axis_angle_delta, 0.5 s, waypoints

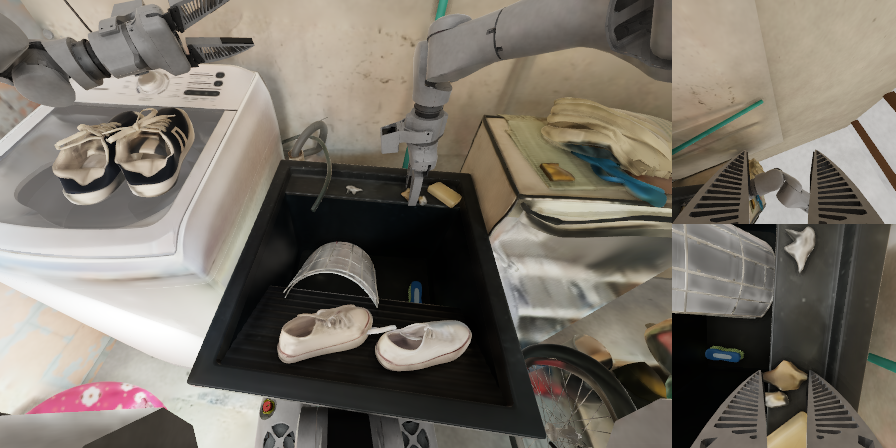R 591 -191 16, 0 -7 -100, 100 -8 1, 57. L 654 193 402, 35 -93 12, -35 -1 94, 80. Base. Head 0 51. Camera 46 23 546, 64 -1 -77, -2 -100 -1

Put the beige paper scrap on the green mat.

right position: -1.3 -8.3 17.9; rotation: 0.05 0.05 1.00 22.0; gripper: 5.5
left rotation: 0.81 0.58 0.08 0.2; gripper: 8.2
base: 0.0 0.0 0.0
